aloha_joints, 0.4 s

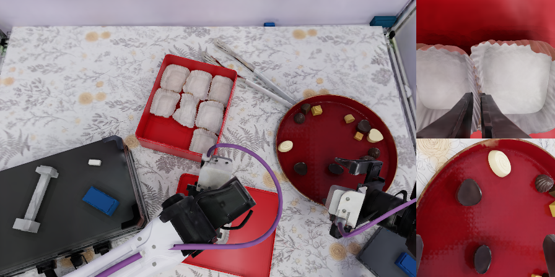R joints -13 60 37 -35 -47 -87, 270 -264 134, 54 62 -57, 82 -22 53, 88. L joints -58 107 75 -44 -13 -41, 214 1 56, 32 -8 -94, -25 -97 0, 5. Camera 146 -1 755, 34 -2 -94, -3 -100 1
[-1.005, 1.861, 1.308, -0.769, -0.222, -0.720, 0.06, -0.228, 1.043, 0.652, -0.602, -0.815, -1.526, 1.00]

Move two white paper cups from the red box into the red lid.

[-1.016, 1.869, 1.267, -0.699, -0.263, -0.729, 0.05, -0.228, 1.043, 0.652, -0.602, -0.815, -1.526, 1.00]
